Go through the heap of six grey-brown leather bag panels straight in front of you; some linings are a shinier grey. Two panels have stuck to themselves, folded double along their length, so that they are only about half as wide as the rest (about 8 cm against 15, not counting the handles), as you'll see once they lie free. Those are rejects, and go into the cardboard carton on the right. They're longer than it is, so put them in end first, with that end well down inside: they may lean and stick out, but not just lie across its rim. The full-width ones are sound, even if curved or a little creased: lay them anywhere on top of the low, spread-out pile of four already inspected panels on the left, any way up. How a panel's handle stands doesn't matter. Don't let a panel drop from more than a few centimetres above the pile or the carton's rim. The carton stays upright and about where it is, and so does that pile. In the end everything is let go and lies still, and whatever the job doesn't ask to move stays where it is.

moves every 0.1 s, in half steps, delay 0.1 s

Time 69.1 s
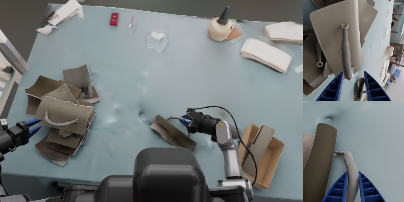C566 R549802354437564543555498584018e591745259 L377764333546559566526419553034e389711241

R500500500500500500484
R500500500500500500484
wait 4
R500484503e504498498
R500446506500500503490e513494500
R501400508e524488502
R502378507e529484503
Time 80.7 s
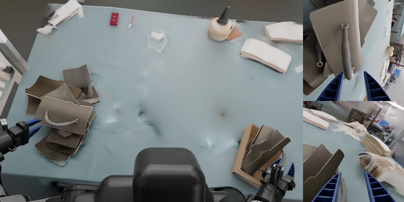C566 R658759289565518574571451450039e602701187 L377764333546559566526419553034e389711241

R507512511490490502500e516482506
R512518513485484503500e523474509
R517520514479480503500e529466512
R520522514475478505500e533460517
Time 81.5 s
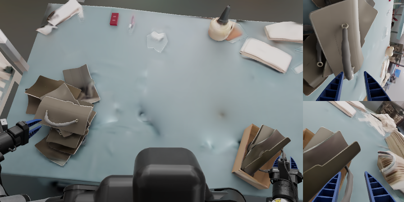C566 R662767295541545580585449485039e612688194 L377764333546559566526419553034e389711241

R512514508466476513500e539448544
R508508506464478514500e537448549
R505502507466478513500e534450553
R498498506466478513500e532454556
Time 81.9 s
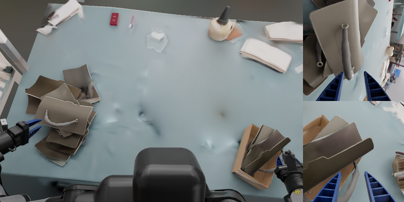C566 R663770297521567571590459512039e620678202 L377764333546559566526419553034e389711241

R491494508467482514500e527460555
R486490507470484514500e523464553
R482488506473484511500e519468552
R481488504475486511500e515474547
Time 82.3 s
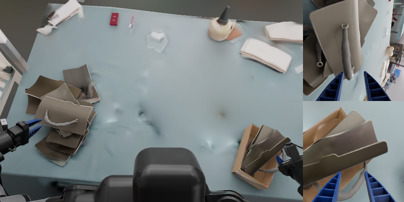C566 R660769298505583556591473531039e625671213 L377764333546559566526419553034e389711241

R478488505478488510500e512480542
R481488504482492509500e510484535
R486490504486494507500e506488526
R493494502493496505500e504494517
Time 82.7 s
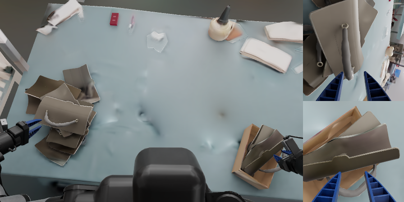C566 R655767299495590544590485541039e628667221 L377764333546559566526419553034e389711241

Re500498506
hold
hold
hold
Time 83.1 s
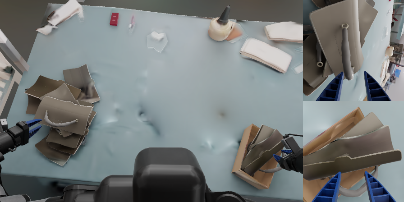C566 R655766299493590542590487543039e628666222 L377764333546559566526419553034e389711241

hold
hold
hold
hold
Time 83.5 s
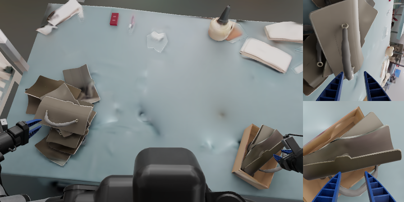C566 R655766299493591542590487543039e628666223 L377764333546559566526419553034e389711241

hold
hold
hold
hold
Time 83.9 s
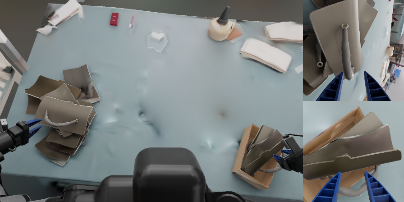C566 R655766299493591542590487543039e628666223 L377764333546559566526419553034e389711241

hold
hold
hold
hold
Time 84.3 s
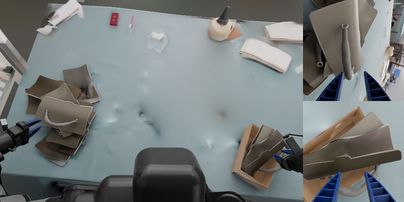C566 R655766299493591542590487543039e628666223 L377764333546559566526419553034e389711241

done
